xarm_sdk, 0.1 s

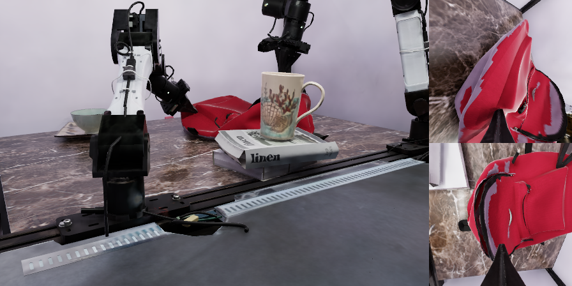R 308 -178 192, 13 19 -97, 98 11 15, 0. L 489 18 71, 8 -82 -57, -39 -55 74, 0. Camera -552 563 269, 83 -49 -25, -51 -86 -1
right.set_servo_cartesian([308.1, -177.7, 191.6, 171.4, -9.7, 97.8])
right.set_gripper_position(0)
left.set_servo_cartesian([489.5, 18.1, 71.4, 127.9, -20.9, -10.2])
left.set_gripper_position(0)

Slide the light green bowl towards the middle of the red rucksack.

right.set_servo_cartesian([311.9, -163.8, 158.5, 172.7, -8.8, 103.5])
right.set_gripper_position(1)
left.set_servo_cartesian([486.1, 16.5, 68.2, 127.9, -20.8, -10.2])
